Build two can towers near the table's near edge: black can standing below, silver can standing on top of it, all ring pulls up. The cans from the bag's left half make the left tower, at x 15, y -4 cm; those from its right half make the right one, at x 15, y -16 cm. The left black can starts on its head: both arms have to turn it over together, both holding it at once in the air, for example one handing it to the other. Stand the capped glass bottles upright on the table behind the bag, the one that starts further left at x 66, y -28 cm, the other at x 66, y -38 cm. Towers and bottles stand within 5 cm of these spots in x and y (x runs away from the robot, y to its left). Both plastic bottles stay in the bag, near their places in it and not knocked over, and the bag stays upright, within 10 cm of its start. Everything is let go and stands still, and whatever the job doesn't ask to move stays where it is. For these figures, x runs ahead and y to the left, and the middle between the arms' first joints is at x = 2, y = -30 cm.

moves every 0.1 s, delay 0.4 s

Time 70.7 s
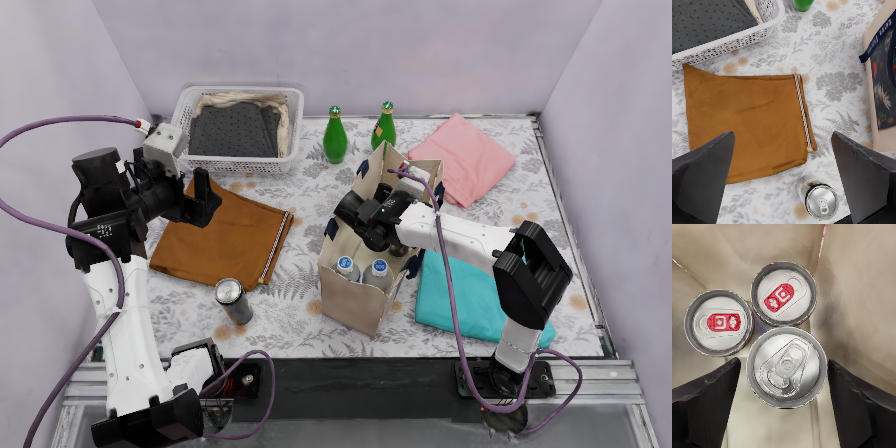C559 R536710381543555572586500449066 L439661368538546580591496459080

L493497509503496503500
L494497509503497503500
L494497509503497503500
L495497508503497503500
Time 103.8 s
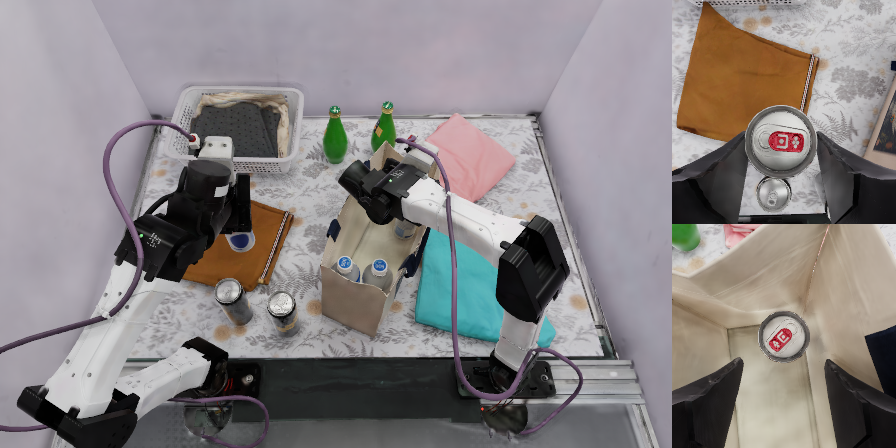C559 R539699388547556569583498445062 L450669364500558581600503498053

L487512467496496502490
L488510477497495502490
L487511484497493502490
L487511486498493502490
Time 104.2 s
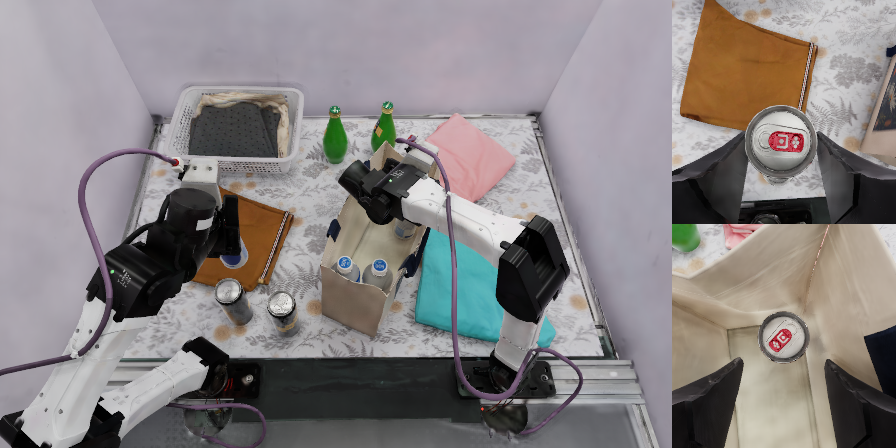C559 R539699388547556569583498445062 L447667351503555583600501495053

L489514489498494501490
L490516491498495501490
L490518495498494502490
L493515498498494503490
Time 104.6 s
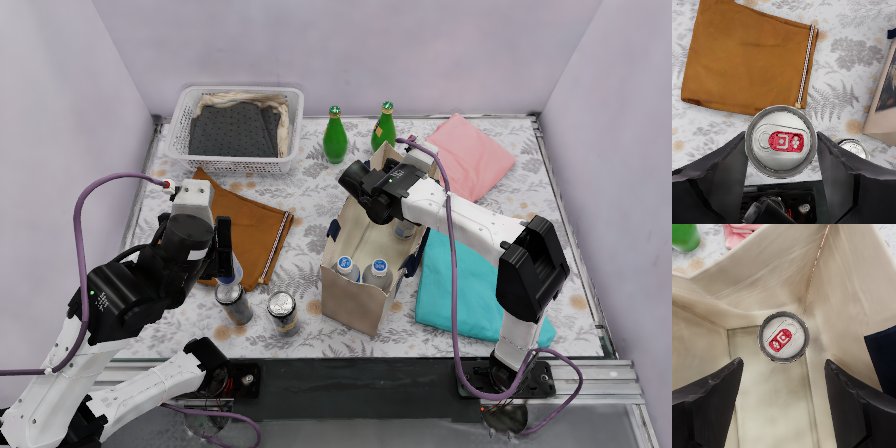C559 R539699388547556569583498445062 L446668343504556583600501495053

L495513500499495502490
L495513501499495502490
L494514501499496502490
L495512502500496502490
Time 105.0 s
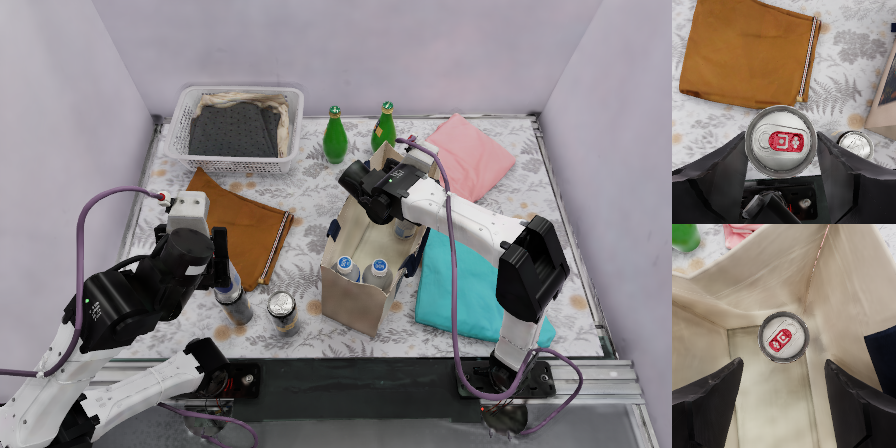C559 R539699388547556569583498445062 L444671340504556582600500495053

L497508503500496501490
L498505504501497501490
L498502504501496500490
L498502504501496500490
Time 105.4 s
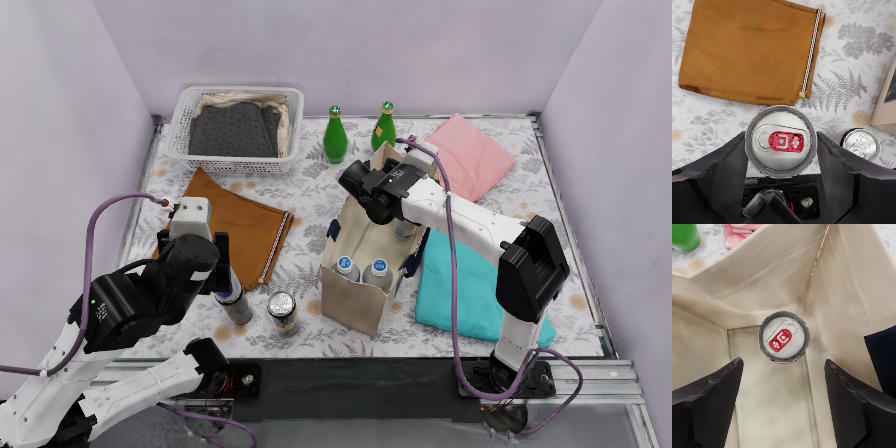C559 R539699388547556569583498445062 L444675339502558582600502496053

L498502504501496501490
L498502504501496501490
L498502504501497501490
L499501503
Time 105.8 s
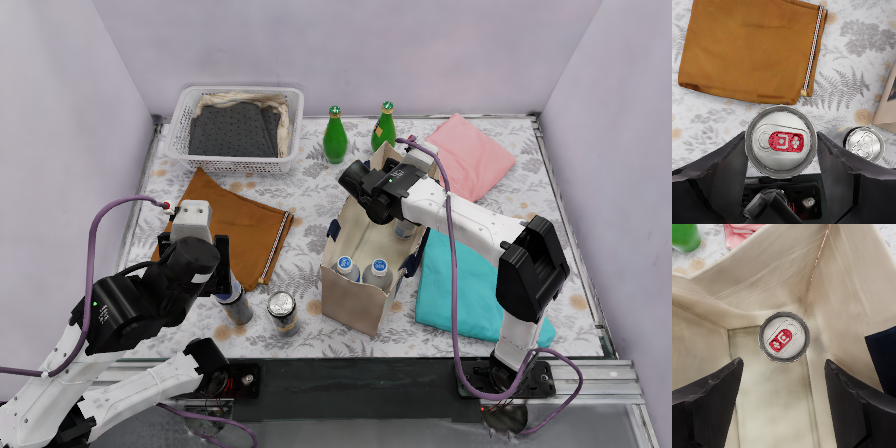C559 R539699388547555569583499445062 L443676339502558581600502496053

L500501502
hold
hold
hold
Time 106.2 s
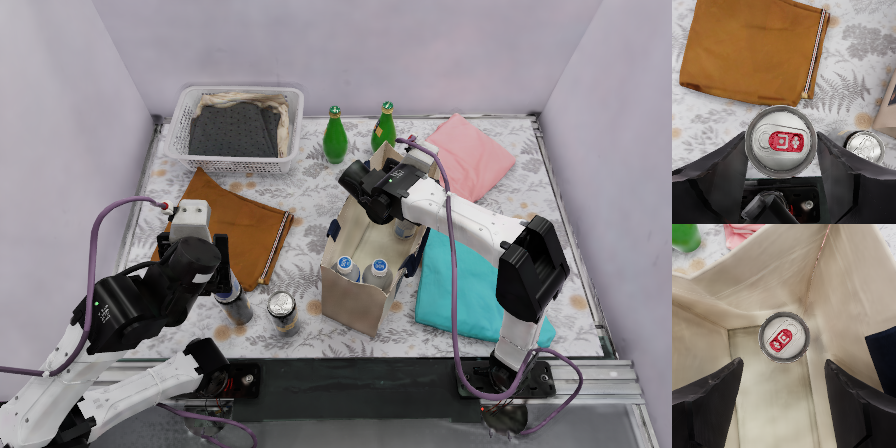C559 R539699388547555569583499445062 L443676340500557582600501499053

hold
hold
hold
L499504499
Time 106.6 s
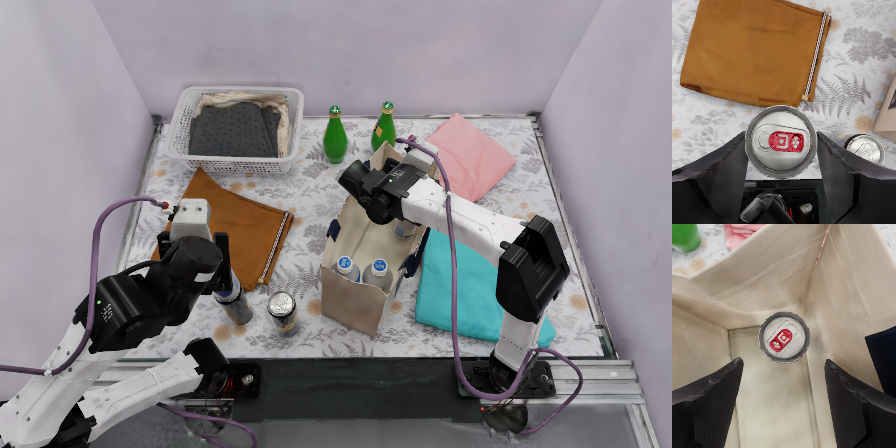C559 R539699388547555569583499445062 L443676340499557582600501500053

L499506499
L499506499
L498506498
L498506497
L498506496
L498506496
L497506496
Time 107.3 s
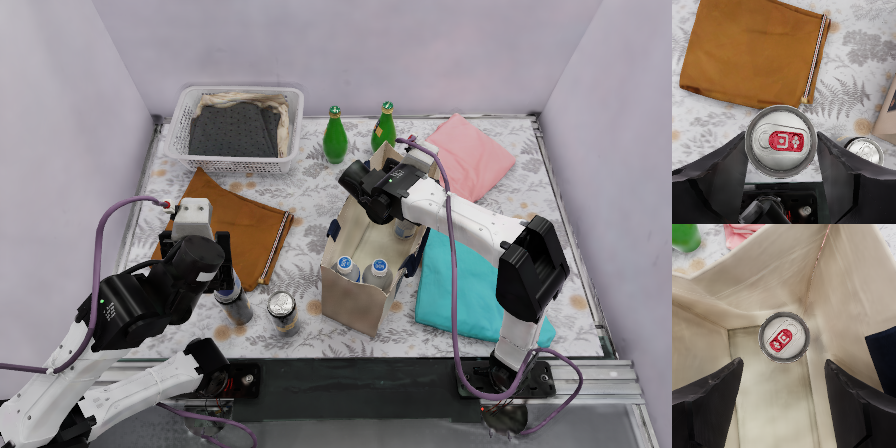C559 R539699388547555569583499445062 L444676341499556583600501500053

L497506496
L498506496497501501490
L499506496497501502490
L500506496497501502490
L499506497497501502490
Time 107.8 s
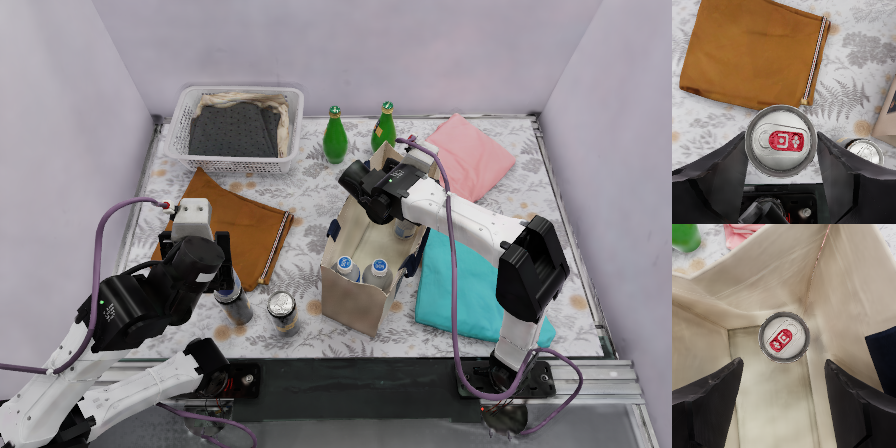C559 R539699388547555569583499445062 L443676341499555583600501500053

L499506497497501502490
L498506497497501502490
L499505497497501501490
R499506500501498499500 L499505497497501501526
R500513499503497498500 L499506496497501501526
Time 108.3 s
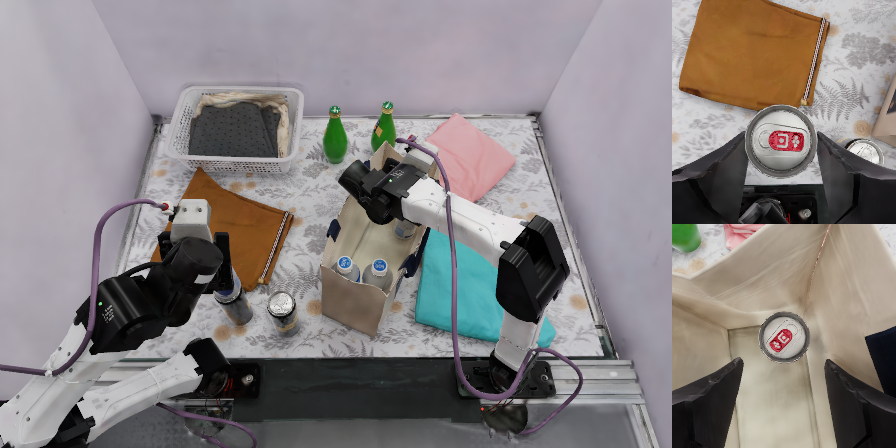C559 R539699388547555569583499445062 L443676341500555584600501500053

R501520499504497497500 L500494494497501502525
R501519500505496497500 L502475494
R499514504506497499500 L503459496502500497500
R498512507506497501500 L502451499504498495500
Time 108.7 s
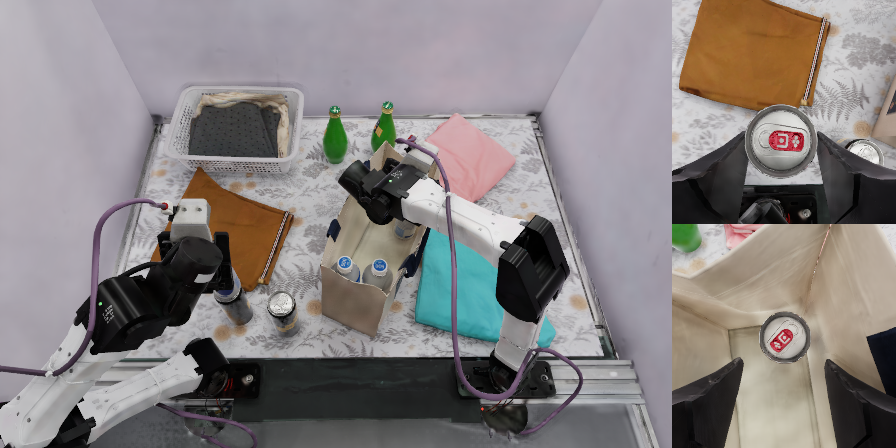C559 R539700388547555569583499445062 L443677341499556583600502500064

R500508511505498501500 L495457504505497496500
R507509512 L493464509506498496500
R512506514 L492471516507500497500
R517504516 L495472521507504496500
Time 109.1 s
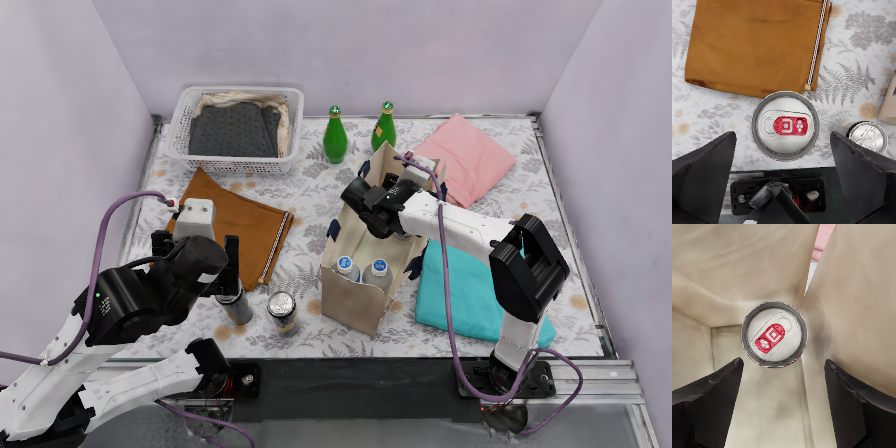C559 R541710388547553570584496446062 L443673338500560580600505496078

R514502513 L501470528510509494500
R508500508 L505468533513513494500
R503501503 L507467543516518494500
R503502500 L507469550517521495500
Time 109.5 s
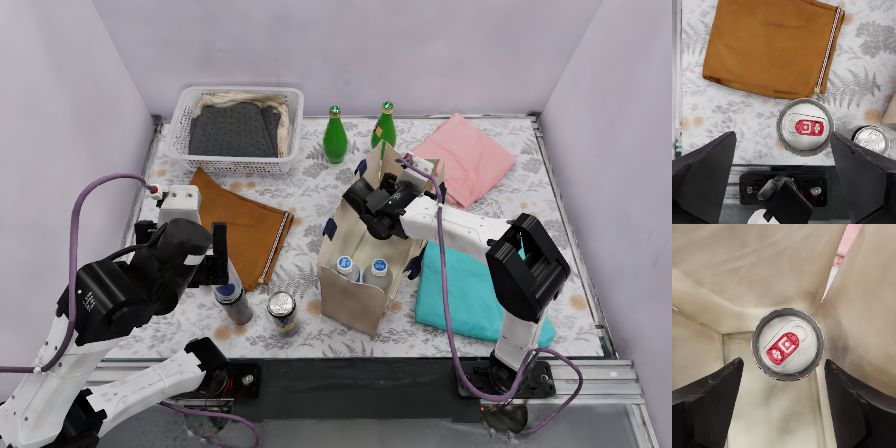C559 R540712391545551573585501448062 L439668339494561579600507502078

R503502499 L505472556517521496500
R504502499 L506475558517522498500
R504502499 L508475554517521499500
R503502499 L506473546518518499500
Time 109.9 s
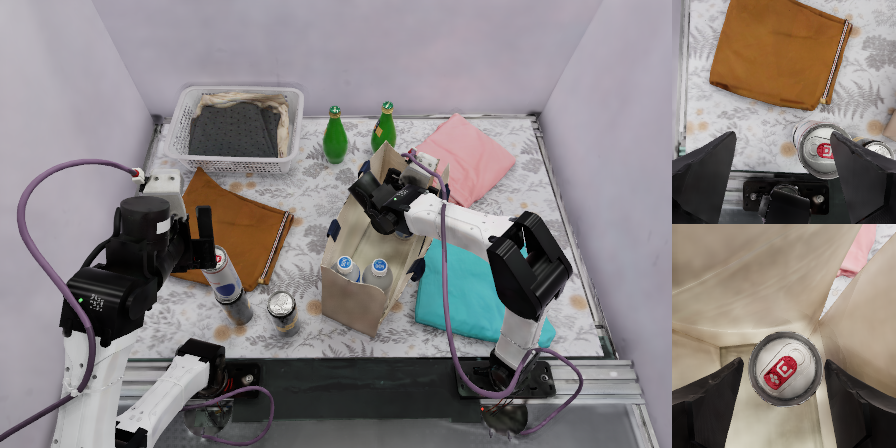C559 R542712394546550574585500447061 L434666344493561579600504505078

R502501500 L506471533517513500500
L504471528517510500500
L503473525515509501500
L501475525514507501500
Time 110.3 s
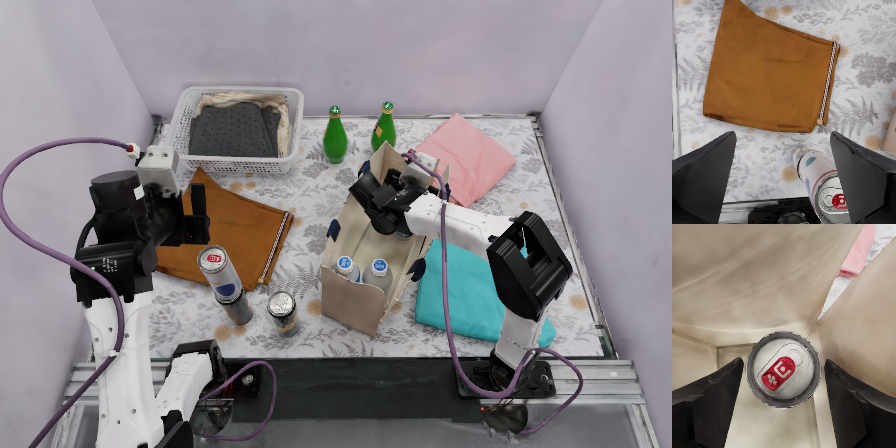C559 R543713394546550573585498448061 L432666358506558581600498494078

L499478524513506501500
L499478523513505501500
L499478521513505501500
L499477521513505501500
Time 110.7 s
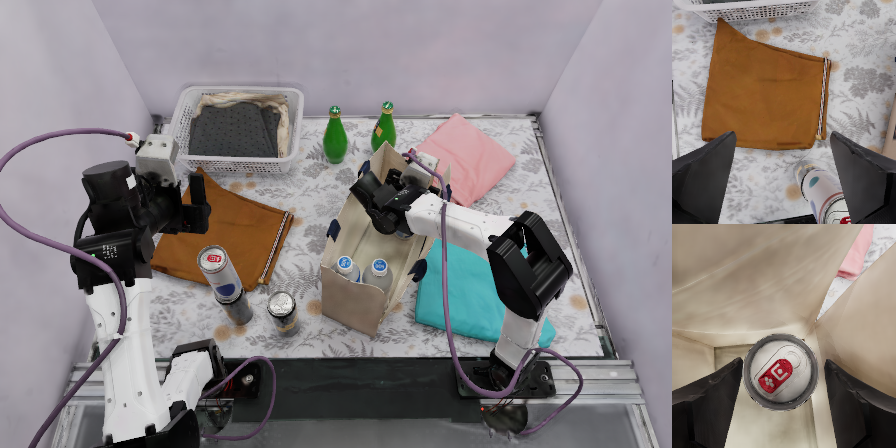C559 R543713394546550573585498448061 L432664363513554584599497487078

L499477521512505501500
L500478518511504501500
L501478514511503501500
L502477511511503501500
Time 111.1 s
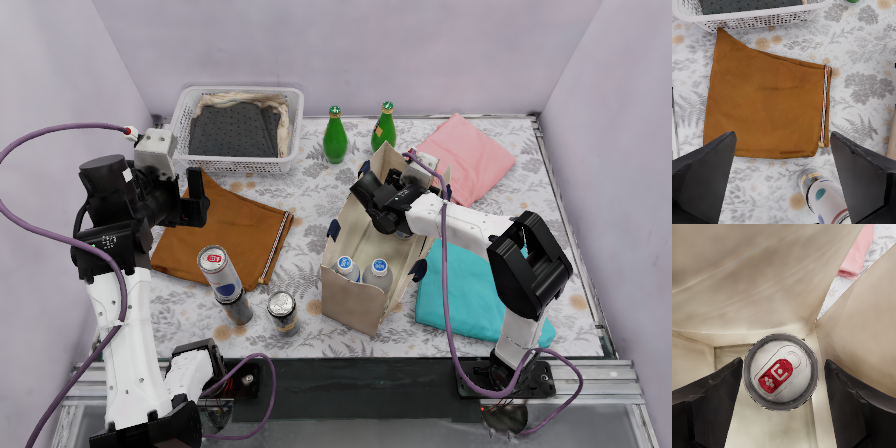C559 R543713394546551573585498448061 L431664367515552584599497484078

L501477510511503501500
L502477509511503502500
L501477509511502502500
L501478509510502502500
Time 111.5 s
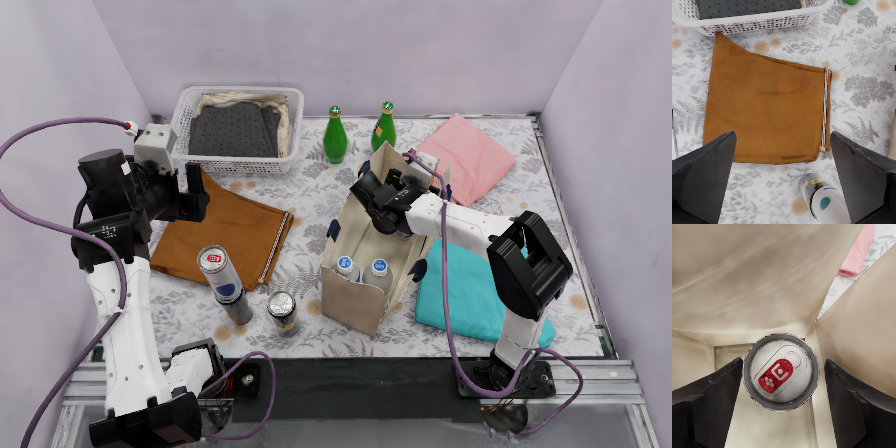C559 R543713394546551573585498448061 L430665370517552584598496483078

L501481507509502502500
L501485505506501501500
L501489503504501501500
L500493501
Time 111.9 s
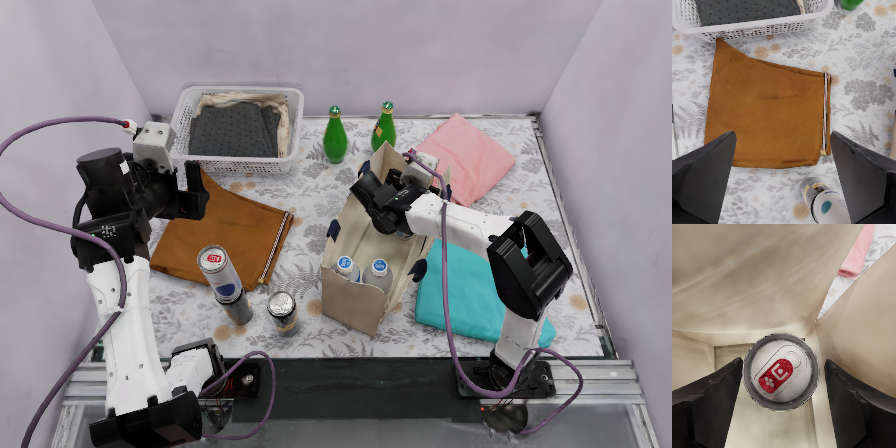C559 R543713394546551573585498448061 L430664370517550585598496482078

L499497500
hold
L500502499
L500502499
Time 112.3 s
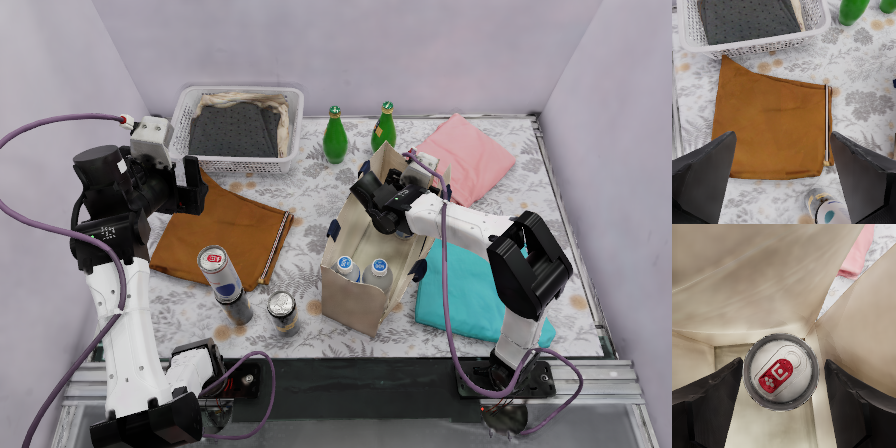C559 R543713394546551573585498448061 L431660372518545588598499480078

L500502499
L500502499
L500502499
hold
L500502499
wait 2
L499502499
hold
R500500499500500500460
R500499500500500500460
R500500499500500500460
R500500499500500500460
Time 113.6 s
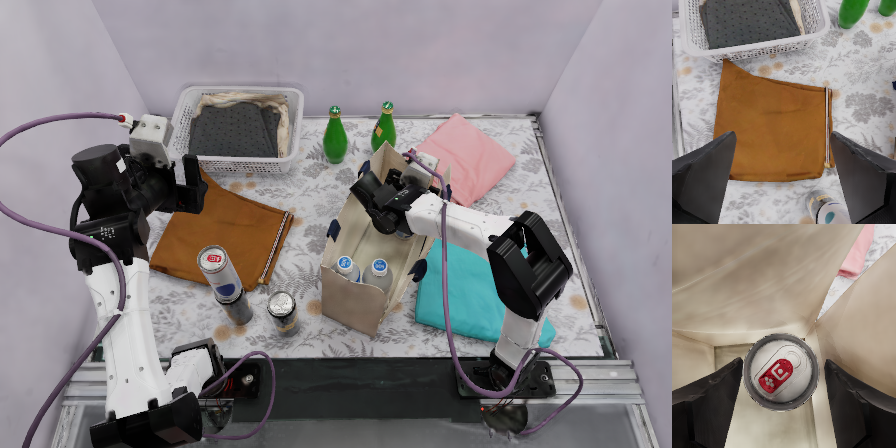C559 R543713394546551573585498448061 L431659372519544588598499480078

R500500499500500500460
R499490498
R499480497
R497460495
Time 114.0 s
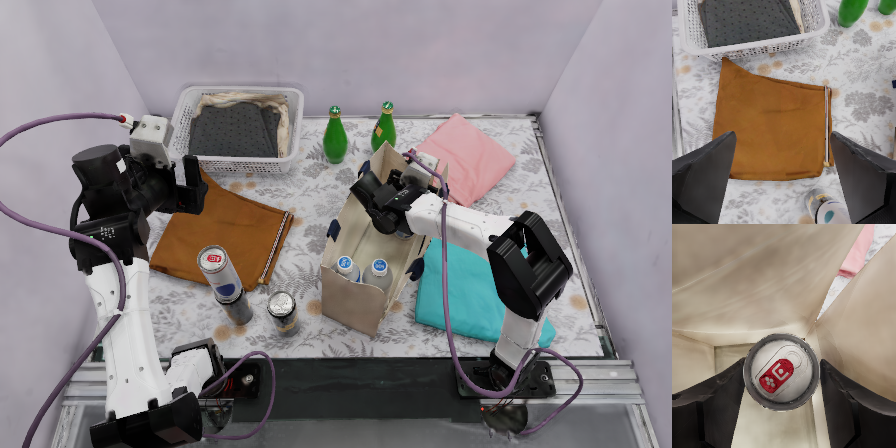C559 R543713394546551573585498448053 L431659372519544588598499480078

R494440495
R492425497504500502490
R493419498506500502490
R490427491505499501490
R486438486503497500490
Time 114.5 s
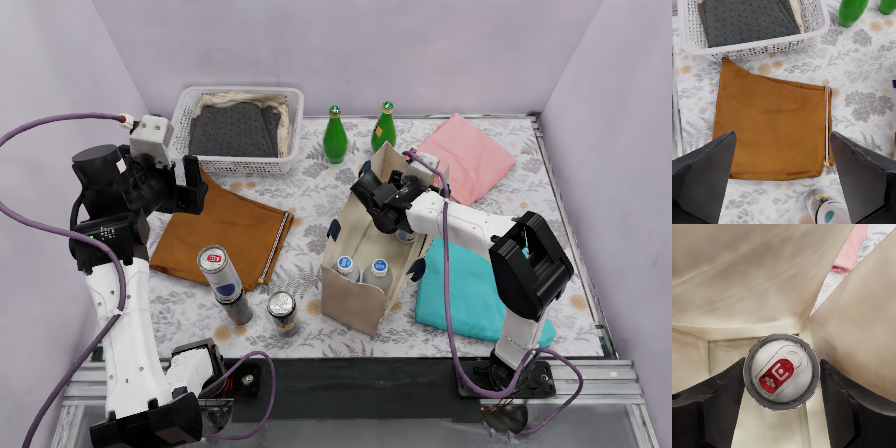C559 R544711392547554570585494448053 L431659372519544588598499480078

R476439480502493499490
R470436477501490498490
R466432478501485497490
R464434480501482495490
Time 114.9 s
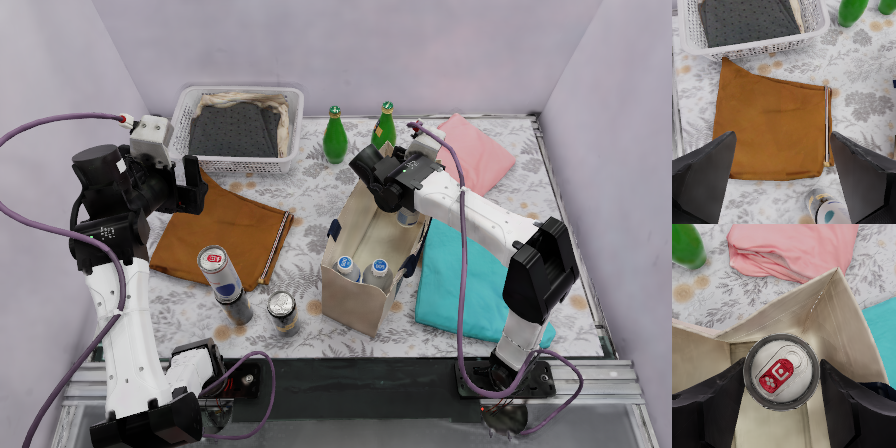C559 R542692392545554571585497448053 L431659372519544588598499480078

R466441480500478492490
R467443480500475490490
R468447476503473490490
R469448472505472491490
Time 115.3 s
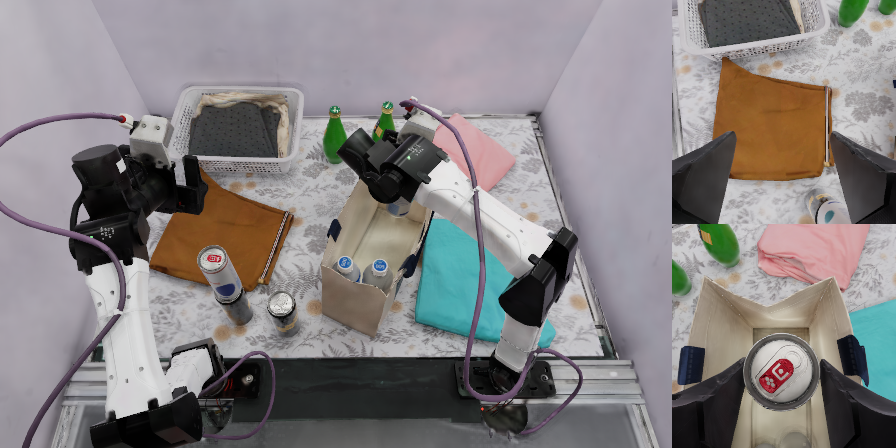C559 R534671386536553577590501457053 L431659372519544588598499480078

R468454464507473493490
R467452458509473497490
R468457457510477502490
R471461458510480506490
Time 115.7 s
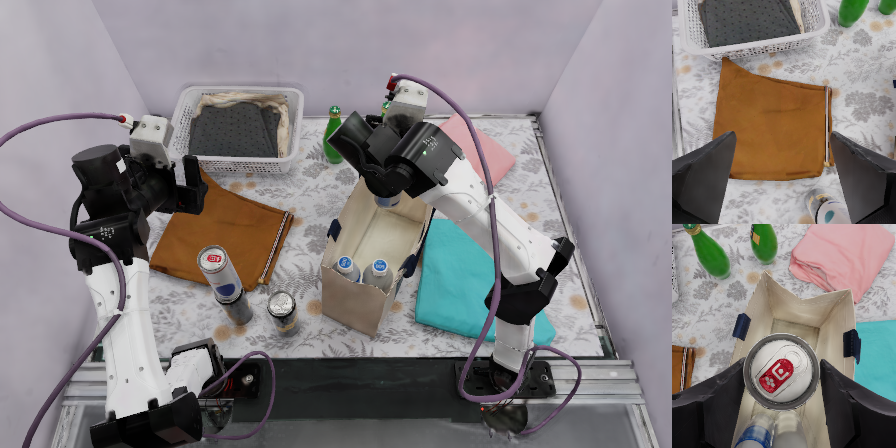C559 R526655380522552583597499475053 L431659372519544588598499480078

R476460461509484510490
R484465475509490511490
R481468475508491513490
R478472472507491513490
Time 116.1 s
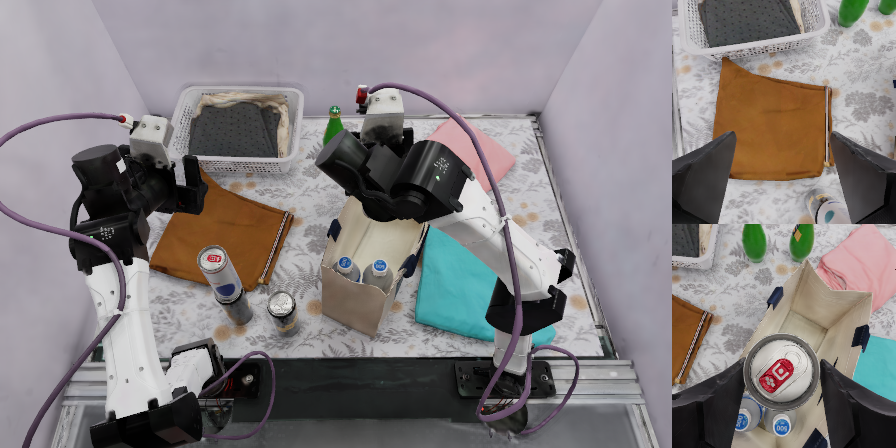C559 R515645366500549587600492505053 L431659372519544588598499480078

R472471465507490515490
R475474473507492515490
R476474473506494516490
R477474473505496518490
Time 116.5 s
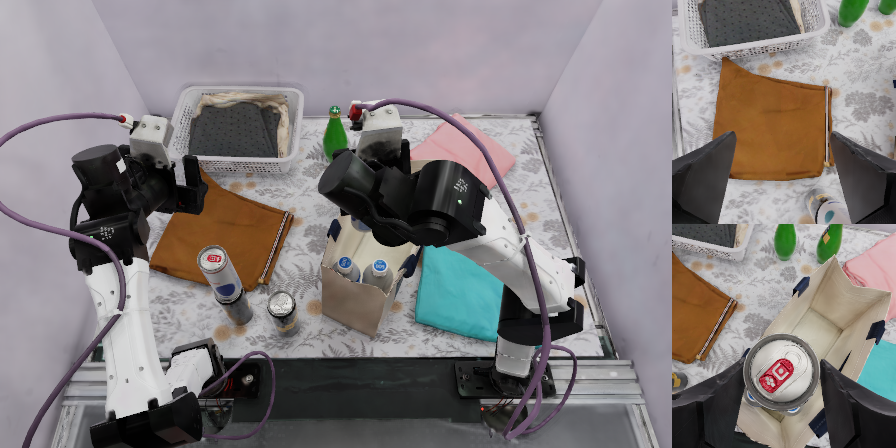C559 R510640356486546588598495518053 L431659372519544588598499480078

R474474466504494519490
R477475472504496518490
R478480473503497517490
R478484473502499517490
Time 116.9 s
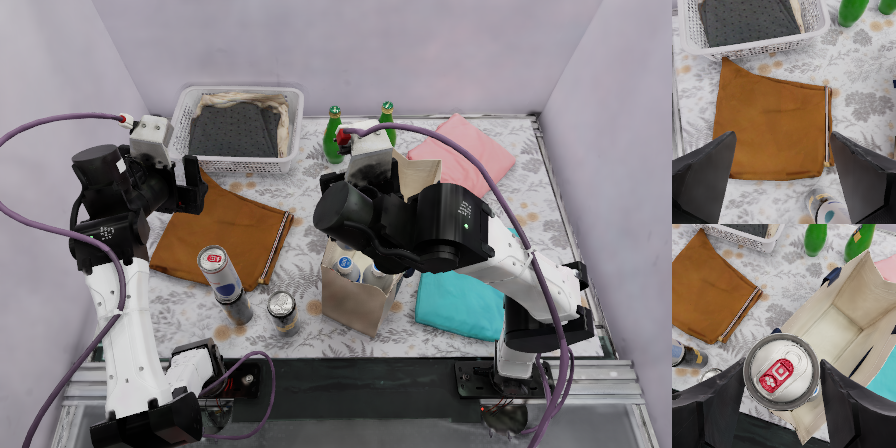C559 R504639346475545585596499529053 L431659372519544588598499480078

R477486472501499516490
R476497469500499512490
R477507472499500508490
R480507482500502506490
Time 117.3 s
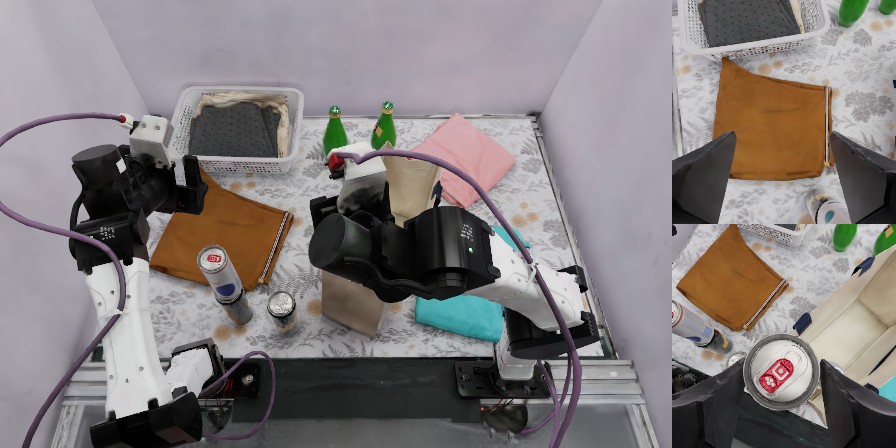C559 R499639336465545582593505537053 L431659372519544588598499480078

R481518485501502502490
R483527487502502499490
R485530487502502498490
R487526487502501501490
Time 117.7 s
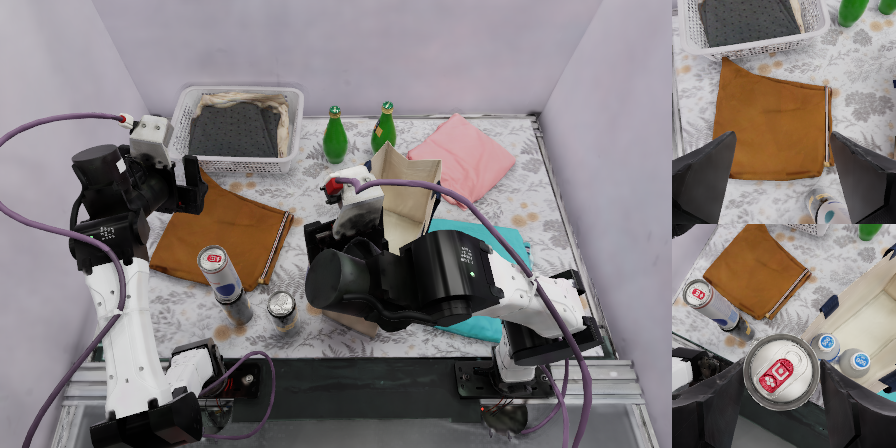C559 R495640327459545579591512541053 L431659372519544588598499480078

R488517489502501506490
R490516492503501507490
R490510492503500508490
R488498494503500510490
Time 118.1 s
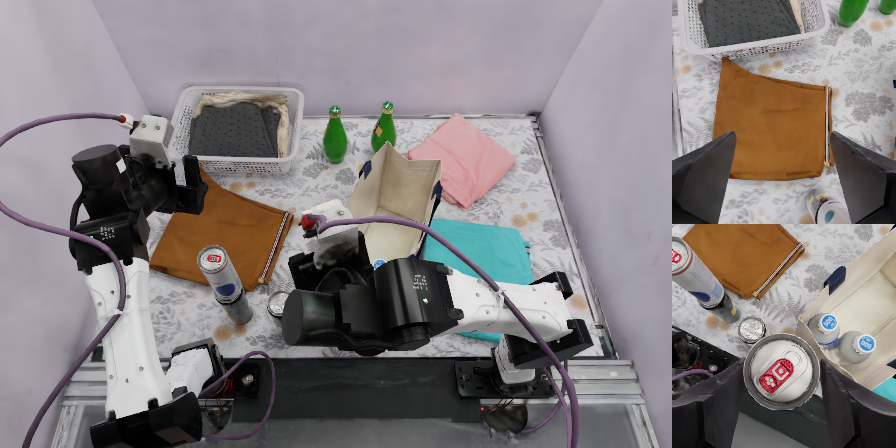C559 R493654322465552578591500541053 L431659372519544588598499480078

R488493495503500511490
R488493496503500510490
R490496496503500508490
R491495496503500508490
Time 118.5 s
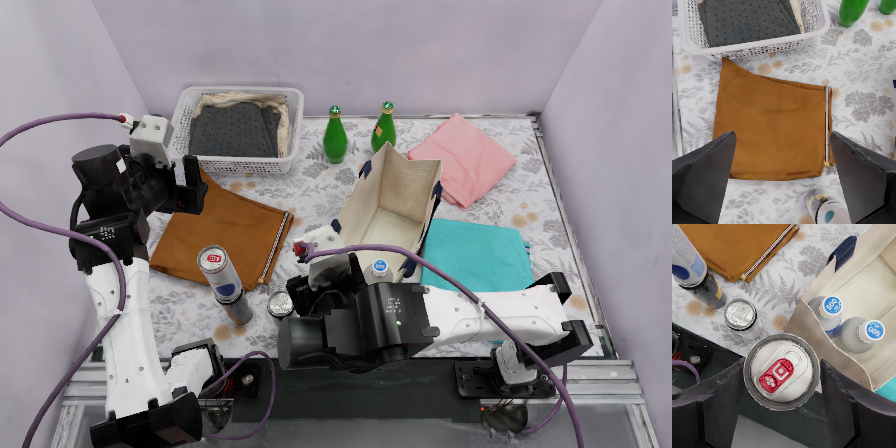C559 R493665320469555578591494541053 L431659372519544588598499480078

R490494495503500508490
R491494495503500508490
R491493495503499508490
R491493496503499508490
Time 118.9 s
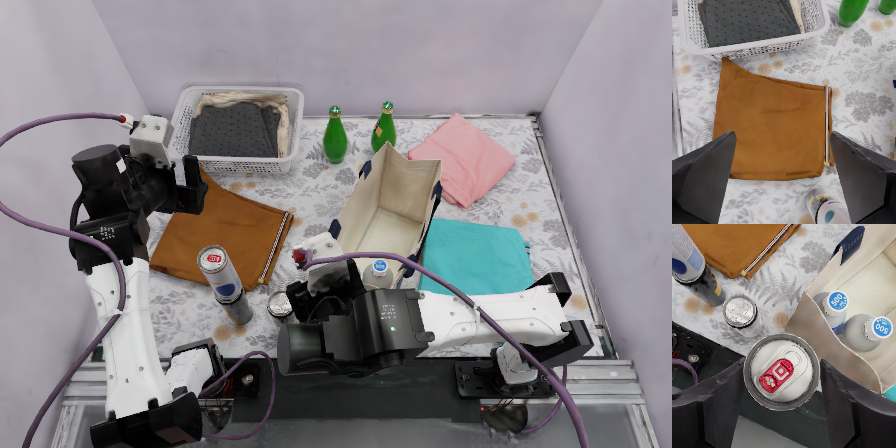C559 R493668320469555578591493541053 L431659372519544588598499480078

R491491497503500508490
R490487497503500509490
R490485497503500509490
R490485497503499509490
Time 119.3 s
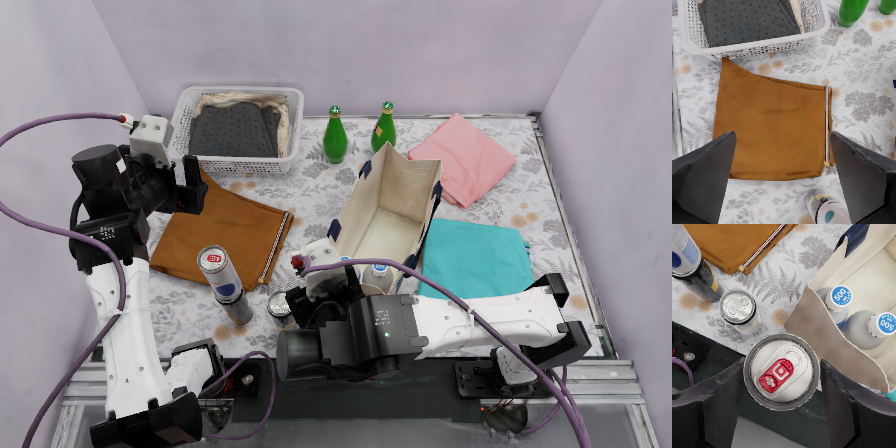C559 R493672319470555578591492541053 L431659372519544588598499480078

R491485497503499509490
R491485497503499509490
R492486498503500508490
R495488500504500505490
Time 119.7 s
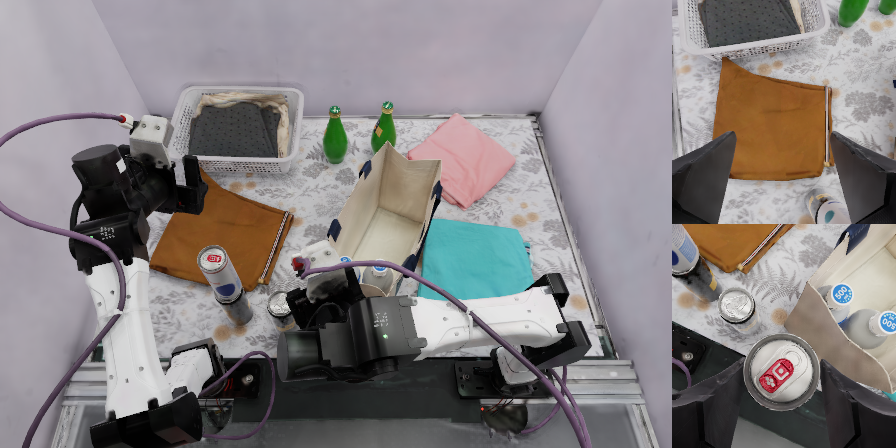C559 R493673319470555578591492541053 L431659372519544588598499480078

R498492503504501503490
R499494503503501502490
R500496502
R500498501
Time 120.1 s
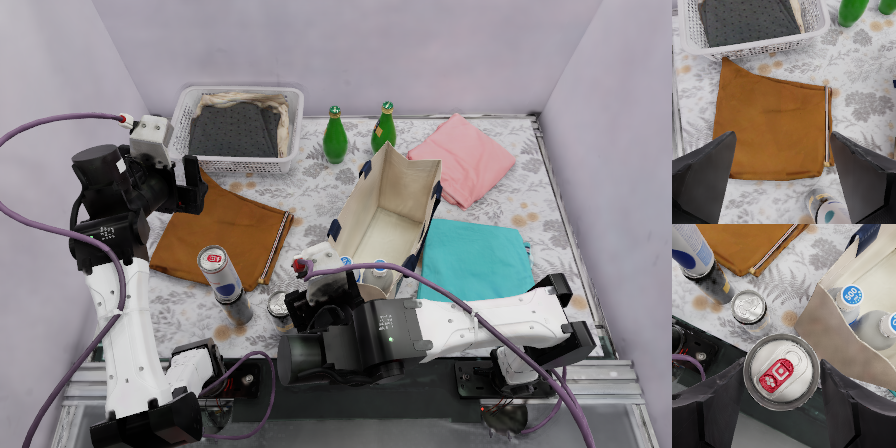C559 R491671317466553577591497542053 L431659372519544588598499480078

hold
hold
hold
R493500505
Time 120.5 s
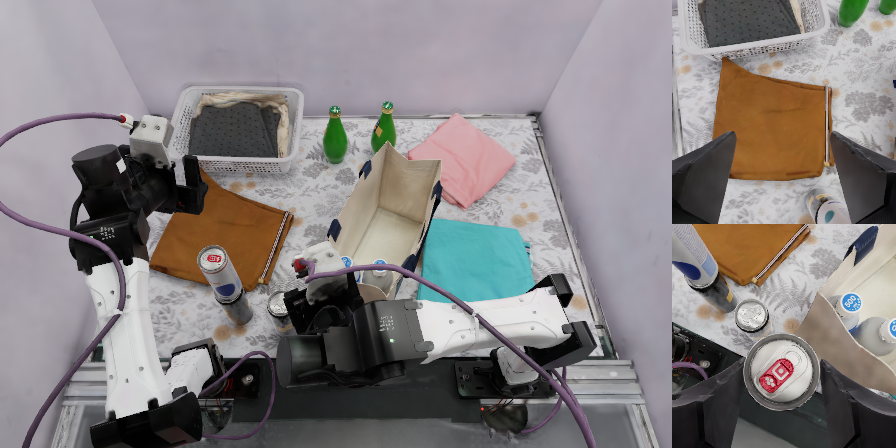C559 R490669318465550579591498541053 L431659372519544588598499480078

R485500510
R476500516
R468502521
R463510524
R460517522498499496490
